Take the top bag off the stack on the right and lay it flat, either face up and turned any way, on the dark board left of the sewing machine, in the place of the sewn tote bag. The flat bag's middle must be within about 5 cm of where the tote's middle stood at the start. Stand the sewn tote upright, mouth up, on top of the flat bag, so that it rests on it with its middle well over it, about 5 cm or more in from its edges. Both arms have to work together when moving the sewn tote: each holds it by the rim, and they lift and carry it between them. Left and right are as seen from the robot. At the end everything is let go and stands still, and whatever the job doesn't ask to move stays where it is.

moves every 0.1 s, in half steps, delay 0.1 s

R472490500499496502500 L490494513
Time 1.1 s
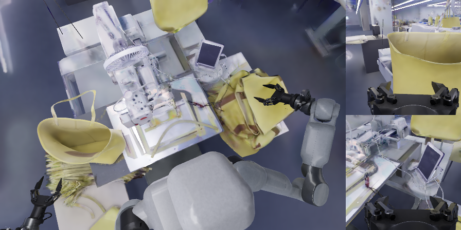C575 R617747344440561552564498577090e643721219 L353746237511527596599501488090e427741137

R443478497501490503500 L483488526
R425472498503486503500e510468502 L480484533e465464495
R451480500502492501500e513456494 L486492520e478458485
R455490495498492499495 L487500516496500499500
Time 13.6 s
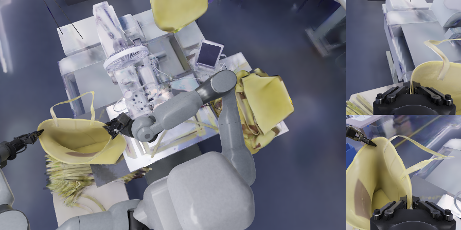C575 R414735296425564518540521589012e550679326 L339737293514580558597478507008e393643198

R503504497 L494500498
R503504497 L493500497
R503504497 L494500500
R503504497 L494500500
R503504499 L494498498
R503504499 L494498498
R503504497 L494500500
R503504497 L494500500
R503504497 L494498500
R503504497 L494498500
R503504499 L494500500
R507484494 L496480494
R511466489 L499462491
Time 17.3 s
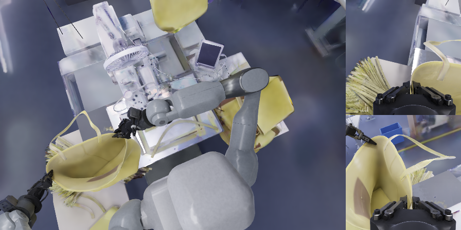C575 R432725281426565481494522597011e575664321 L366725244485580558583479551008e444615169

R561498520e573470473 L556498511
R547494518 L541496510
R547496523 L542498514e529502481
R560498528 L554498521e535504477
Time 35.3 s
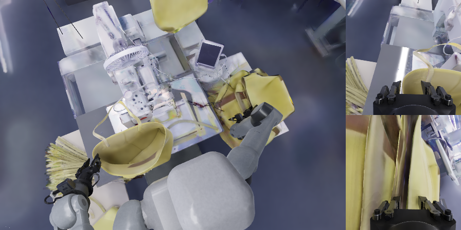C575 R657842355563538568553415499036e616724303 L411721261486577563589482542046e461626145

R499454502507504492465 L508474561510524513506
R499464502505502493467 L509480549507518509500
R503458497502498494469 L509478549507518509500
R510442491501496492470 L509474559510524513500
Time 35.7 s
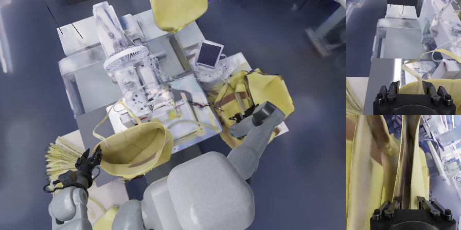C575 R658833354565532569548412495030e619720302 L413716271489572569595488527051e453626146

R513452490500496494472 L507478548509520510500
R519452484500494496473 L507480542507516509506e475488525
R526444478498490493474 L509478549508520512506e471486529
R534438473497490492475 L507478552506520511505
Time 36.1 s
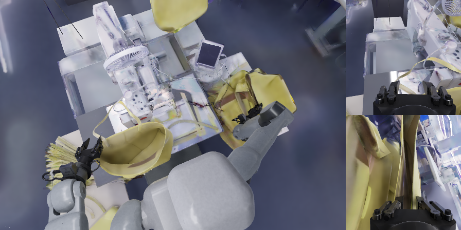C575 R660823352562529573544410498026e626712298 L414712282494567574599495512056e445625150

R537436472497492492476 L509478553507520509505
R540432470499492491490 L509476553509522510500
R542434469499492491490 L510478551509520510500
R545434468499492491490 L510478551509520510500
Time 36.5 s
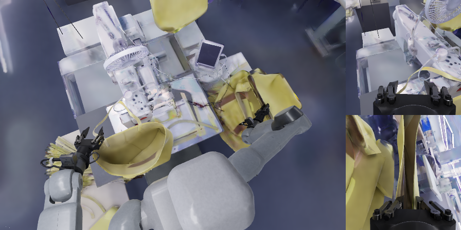C575 R666810347556527578538408505025e638700284 L416706294502561579600503496060e435624157

R545434468500494494490 L512478552509522510500
R546434466500494494490 L510478551509520510500
R541430467501494492490 L513478548509520510506
R539424466500494489490 L518480548508520512506
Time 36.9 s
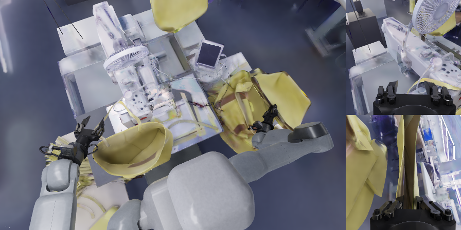C575 R671799342551526582533406509025e646691265 L419703302508557581598510483061e429624162

R536428469499492491490 L518480546509520510500
R526426467499490491490 L521482545509522510500e461508528
R514422469500488489490 L523484546511522511500e460508530
R507428472500488489490 L524484542509520510500
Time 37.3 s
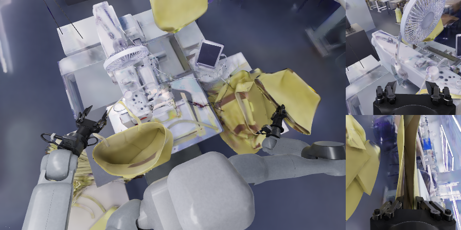C575 R674785338544524587526404514025e649681247 L423699312516553583593520469065e422624168

R494430476501484492490 L528486539511520511505
R478432480505478493490 L531484540515520512505
R482444484504482495490 L526490532511516511500
R475452488504482495490 L524492527512514509500
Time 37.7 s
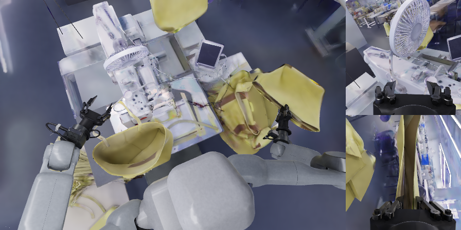C575 R670773334532521592520403515025e647671237 L429696319524548585586531459069e418624174

R458448492504478495490 L526490527515516510500e474512518
R456450491503480497490 L529494524515514510500e474514518
R455450493503482497490 L530492523516514508500
R448452495506480496490 L537496521515516510500
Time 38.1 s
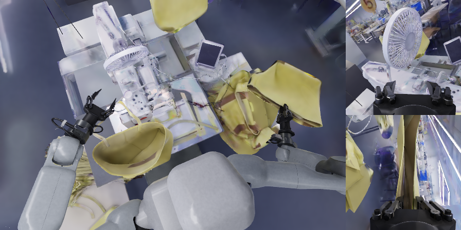C575 R660764333518519597515402516025e644664233 L434693325529540587578543454070e414626179

R446452496506480496490 L534498522513516510500
R448454497503480497490 L538498519513516510500
R445450498505480498490 L535496520515516510500
R448452497506480496490 L538498519515516510500
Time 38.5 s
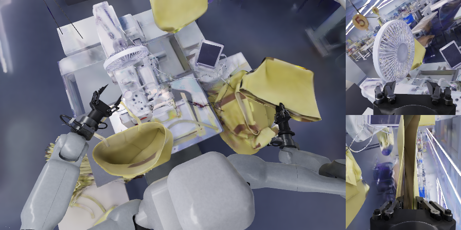C575 R648755332503516599510402515025e641657231 L441692329536533587569554451070e411626184

R446452496506480496490 L538498519515514510500
R445452498504480495490 L540498518515514510500e482510529
R445452498505480498490 L541500516515516510500e479512531
R445452498505480498490 L544498515516516508505
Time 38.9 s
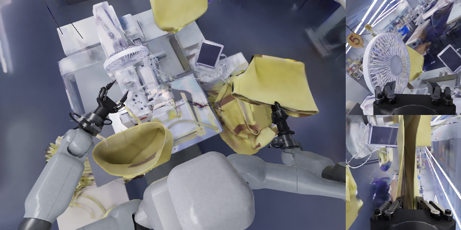C575 R636747331487513598506401514025e638652228 L449691333543526586558565451070e409627191

R445450498506480496490 L541498516515516510505
R445450498506480496490 L542500514515516510500
R445452498506480496490 L541500516515514510500
R442450499505478498490 L543500517515514510500
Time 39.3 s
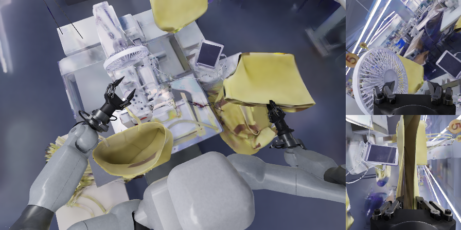C575 R624739331473511596501401512025e634646226 L458691336551520584547575454074e407628198

R444450500505480498490 L543498517515516510500e477520536
R446450500506480496490e479478477 L541500516515516510500e472526534
R442450499506478496490e479480477 L538496517516514508500
R446448500506480496490 L541498516514514508500
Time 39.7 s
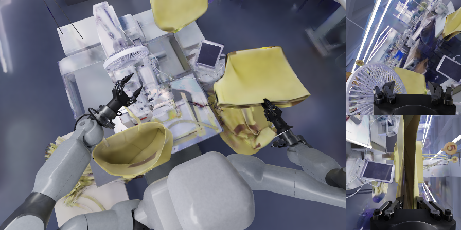C575 R612730330458510590497400509025e630642224 L466690339559515580536584458074e404631206

R445448502505480498490 L541498516515516510500
R442448505505478498490 L543498517515516510500e483524538
R444450506505478498490 L541498516515514510500e479528537
R446450507504484500490 L538496517516514508500
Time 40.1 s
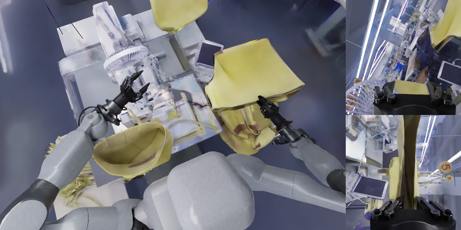C575 R600720330445509583494400506025e626637222 L475690342566511574524590465074e403633214

R445448508504488501490 L540496518516516508500
R444448510501488503490 L541498516515516510500
R445448513501488503490 L540498518515514510505
R447446514503490503490 L541496516515514510505e491524539
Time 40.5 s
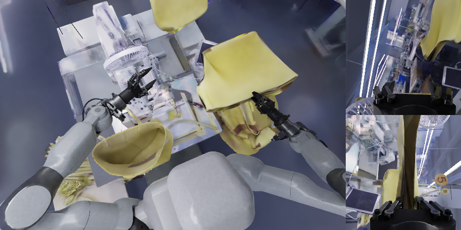C575 R590711332437507578495400505025e622633221 L484689345573508567513596474075e403636222

R447448514503490503490 L539498515515516510500e490528537
R447448514503488503490 L538494519516514508500
R447446515503488503490e473472519 L540496518516514508500
R451450515501490503490e472470523 L537498515515514510500
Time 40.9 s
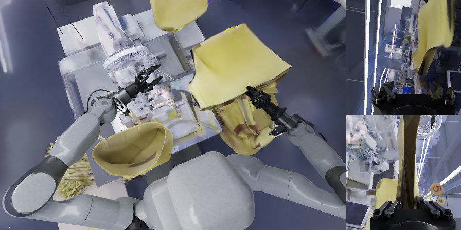C575 R579701335431505573497400503025e618630222 L493689348580507560503599484078e403639230

R467470508499492502490 L522498511509508506500
R474476507502494501490 L518496509507506503500e493518517
R477474508501496503490 L520498508507508505500e491522518
R476474508501496503490e480482518 L518498509507508505500
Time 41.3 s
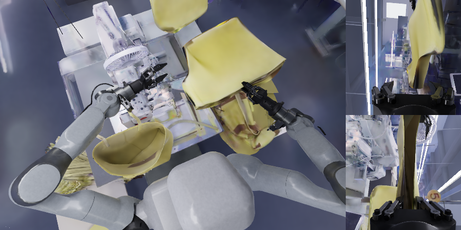C575 R573696337428504569497400504025e614626224 L497689350583507555498599490078e404640235

R480478507502496501490e481482521 L515496506507506503500
R484482507 L511500504506504502500
R490484505501498503490 L509500504
R490486503 L509498506502502501500
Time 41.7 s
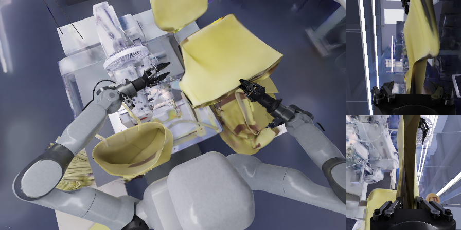C575 R570693338426504567497400503025e611623227 L500689351585507553495600494078e405642237

R490486505501498503490e490490515 L507500503504504501500
R490486505e487488516 L506500502e493512506
R492490503502498501490 L507500503502502501500e493512506
R494488504 L506498502502502501500
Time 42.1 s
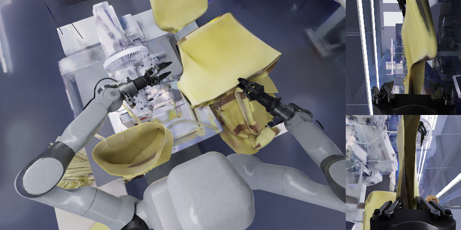C575 R568691338425504566498400503025e610622228 L501689352586507551494600496078e405643239

R497490503
R499492502
R501492503
R501492503
R501494503
R501494503
R502496501
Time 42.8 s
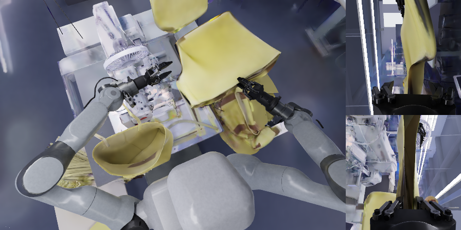C575 R567690339425503566498400503025e610622228 L502689352586507551494600497078e405643239

R500496500
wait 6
L523502513
L546506525
L552506525500498500500
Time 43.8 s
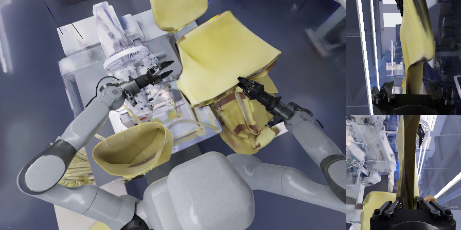C575 R567690339425503566498400502025e610622228 L508690355586507551493600497078e407644243

L541504522
L533502520e509512525
L516502513e500512515
L513498511
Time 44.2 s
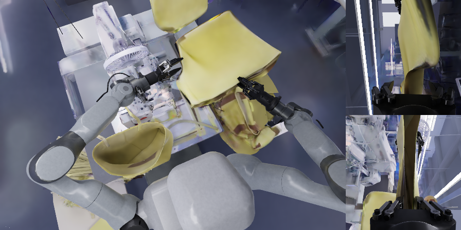C575 R567690339425503566498400502025e610622228 L513690357586507551493600496078e411644248

L515500510503498499500
L518500509
L512502507
L510500508
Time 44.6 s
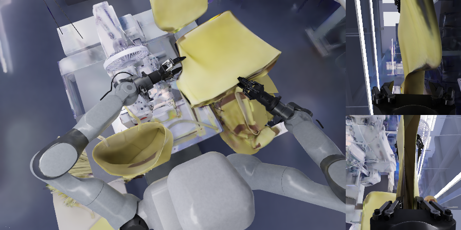C575 R567690339425503566498400502025e610622228 L517691359586507551493600497078e412645250

L509500510
L510498508500496500500e495514507
L510498508e493516506
L506498502
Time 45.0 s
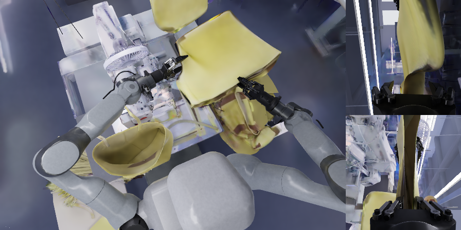C575 R567690339425503566498400502025e610622228 L519691361585507553493600497078e412646252

L502502501499500497460
L499500502500500500460
L497498501500500500460
L497498501500500500460
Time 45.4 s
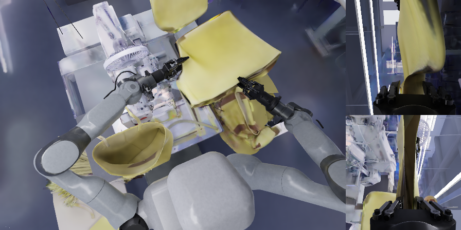C575 R567690339425503566498400502025e610622228 L519691361585507552494600497038e412647252

L500498500500500500462
R500504500 L500498500500500500473
R500504500 L500498500500500500474
L500500500500500500474
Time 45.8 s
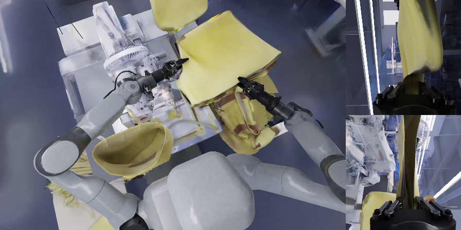C575 R567689339425502566499400502025e610622228 L519691361585507552494600497027e412647252

L500500500
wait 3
R500502500498498499537
R500502500498498499537
R502498501499500502531
R502498501499500502511
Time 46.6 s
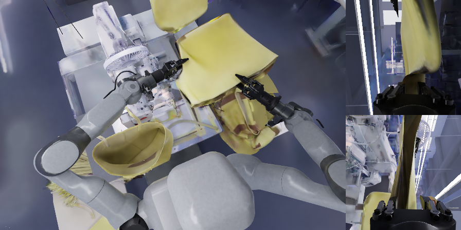C575 R567690339425503566498400502059e610622228 L519691361585507552494600497026e412647252

hold
hold
hold
hold
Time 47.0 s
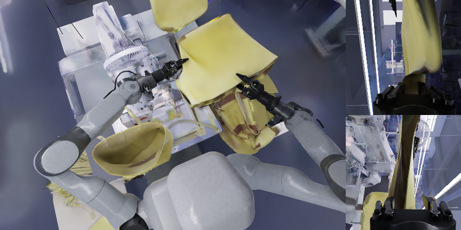C575 R567690339425503566498400503060e610622227 L519691361585507552494600497025e412647252

R517500485
R529498475
R536496475
R521496485
R518496488
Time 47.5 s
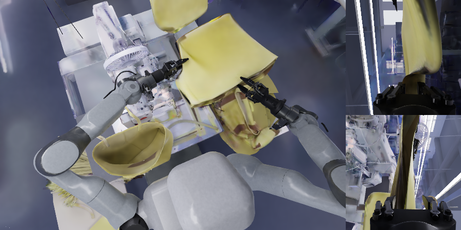C575 R572690334425503566499400503060e610623224 L519691361585507552494600497025e412647252

R517498485
R518496488
R515496489
R513498490
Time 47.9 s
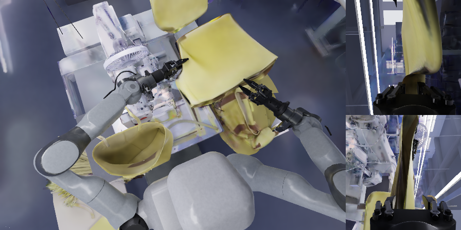C575 R575690332424503565499400503060e611624221 L519691361585507552494600497025e412647252

R512498492
R511498494
R511498494
R509498493
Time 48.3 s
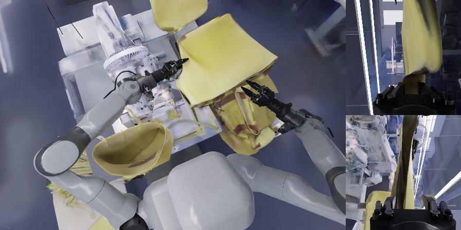C575 R577690330425503566499400503060e611624220 L519691361585507552494600497025e412647252

R507498494
R503498497
hold
hold
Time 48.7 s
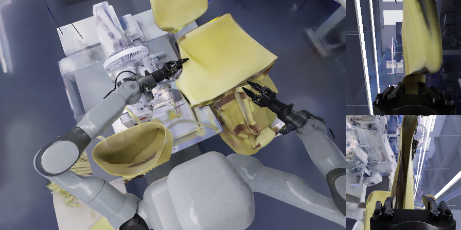C575 R577689330425503566499400503060e611625219 L519691361585507552494600497025e409648250

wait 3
L480470464504498489490
L460442428509496478490
L454432411511496472490
L460438405508498473490
L460440405508498473490
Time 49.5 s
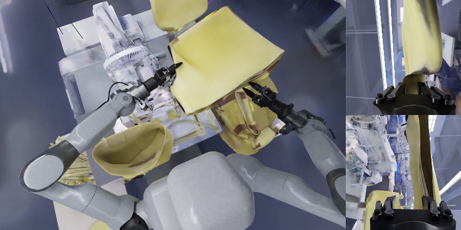C575 R577689330425503566499400503060e611625219 L510677345583487555512599504025e399650238

L458436406508496473490e437538415
L457440408508496473490e441546414
L456434405511498472490
L457452425509500478490
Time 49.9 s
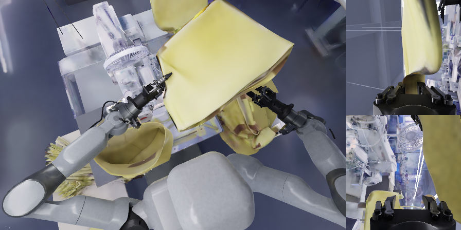C575 R577689330425503566499400503060e611625219 L498662325576465555533593514025e387658220

L456464444508498480490
L454474452505498481490
L468484466503498486490
L463490475503494493490
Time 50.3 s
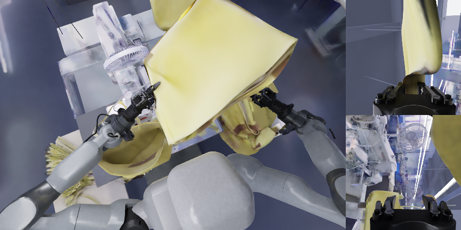C575 R577689330425503566499400503060e611625219 L490657317570455555543588518025e383664208

L446492472504490495490
L434488470504486495490e482552420
L458492477503490497490e488540444
L455496484503490499490
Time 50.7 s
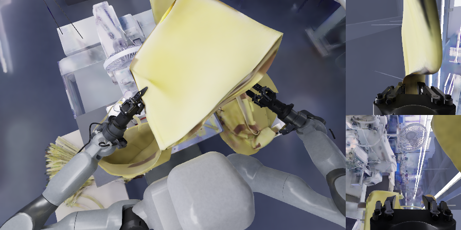C575 R577689330425503566499400503060e611625219 L479655313564451559544586524025e380672196

L442502488504488501490
L427504488504484500490
L452504492503488499490
L450506495503490499490
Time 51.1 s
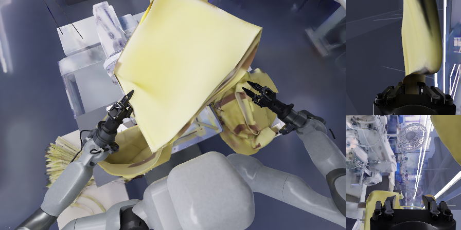C575 R577689330425503566499400503060e611625219 L466655311558449563542586530025e379680185

L441510496502488501490
L424512502502484501490
L448510501502490501490
L448510501503490499490
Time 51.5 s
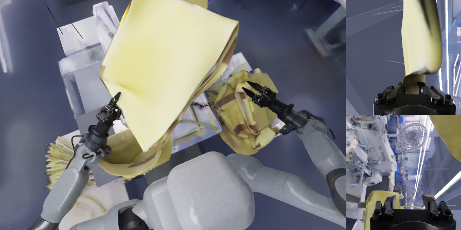C575 R577689330425503566499400503060e611625219 L455657310554448567539585535025e380687177

L436512498503488499490
L422514501503484499490
L445510502502488501490
L448510501502490501490
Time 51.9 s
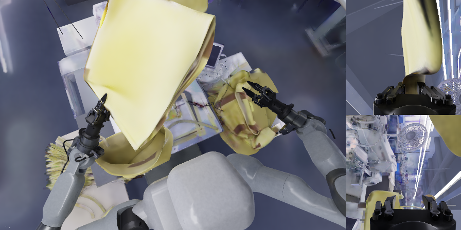C575 R577689330425503566499400503060e611625219 L442659310547446570536584541025e382693171

L438514499502488501490
L421516503503484499490
L445512502500490500490
L446510500500490500490
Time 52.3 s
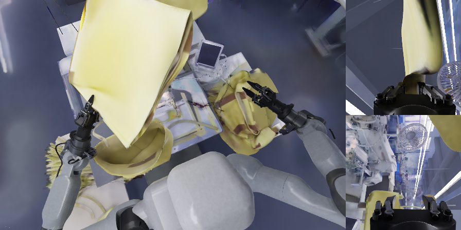C575 R577689330425503566499400503060e611625219 L430661310542445572532584545025e384697166

L436510498504488500490
L423510500504484500490
L445512502500490500490
L446512500500490500490
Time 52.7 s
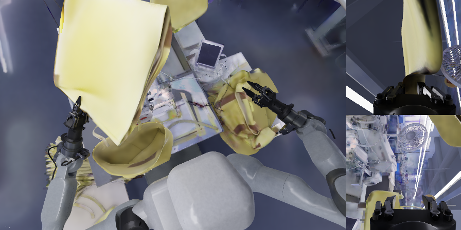C575 R577689330425503566499400503060e611625219 L417663309536443574528582549026e385700163

L437512501502488501490
L423514500504484500490
L446512500503488499490
L445514502501488498490
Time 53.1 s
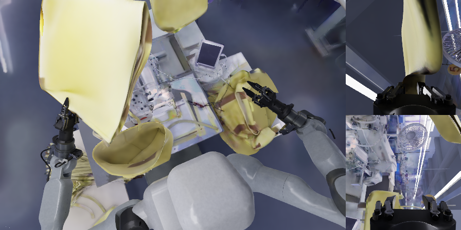C575 R577689330425503566499400503060e611625219 L406665309530442576523581553026e386701162

L435512500502488501490
L422516501502486501490
L444512501503490499490
L446512500502488501490
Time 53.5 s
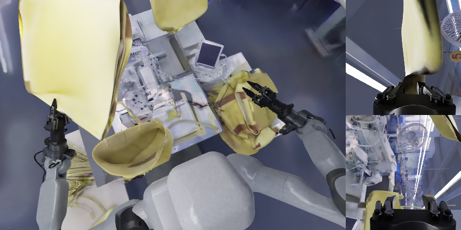C575 R577689330425503566499400503060e611625219 L393667309523440576519580557026e386701162

L437512501502486501490
L423514500503484499490
L445514502500490500490
L445512502500490500490
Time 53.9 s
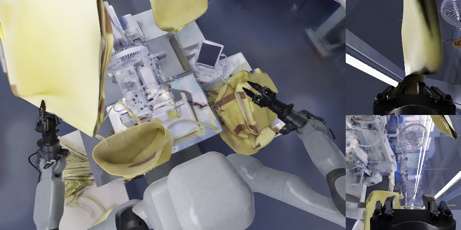C575 R577689330425503566499400503060e611625219 L381669308517439577514579560026e385700163

L435512500502488501490
L425516500504484501490
L444514501502488501490
L446516500501490498490
